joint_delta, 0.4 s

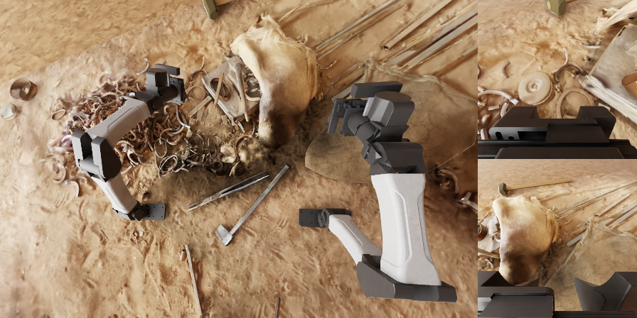R joints 1 71 71 -42 0 -1, 329 -382 209, 73 1 -69, 2 -100 1, 74. L joints -17 128 95 -15 -2 -1, 529 229 17, 65 -16 -74, -25 -97 -1, 25. Camera 119 -126 794, 15 11 -98, 2 -99 -11

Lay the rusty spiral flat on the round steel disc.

L509532527546544535501
